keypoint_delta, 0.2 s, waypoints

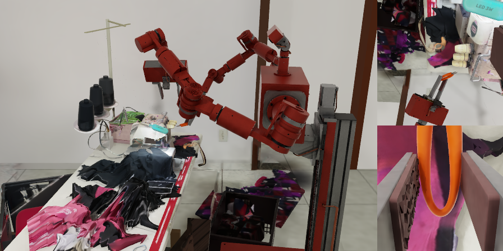R -2 807 2262, -45 83 -34, -61 -1 79, 22. L -72 493 1704, 10 87 48, -99 4 13, 62. Camera 904, 0 34 94, 100 0 0

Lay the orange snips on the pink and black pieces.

R500551489491501513506501497 L502501502505500499496500500
